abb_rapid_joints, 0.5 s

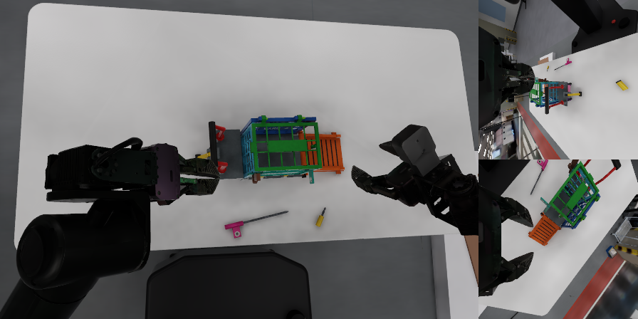R joints -95 -66 106 -127 -107 48 -42, 414 -212 167, 45 10 -89, 59 -78 21, 71. L joints -13 41 -9 -133 174 -50 89, 363 127 238, 3 -71 -71, 100 4 0, 0. Camera 300 194 843, 15 -18 -97, -3 -98 18
T_ROB_R: MoveAbsJ [-95.5,-66.3,106.0,-127.3,-107.3,47.5,-42.0], vmax, fine, tool0;
T_ROB_R: g_MoveTo 70.5;
T_ROB_L: MoveAbsJ [-12.8,41.2,-8.7,-132.6,174.4,-49.5,89.0], vmax, fine, tool0;
T_ROB_L: g_MoveTo 0.0;

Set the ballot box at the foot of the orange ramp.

T_ROB_R: MoveAbsJ [-96.7,-70.8,106.2,-127.3,-73.4,63.2,-6.8], vmax, fine, tool0;
T_ROB_R: g_MoveTo 96.2;
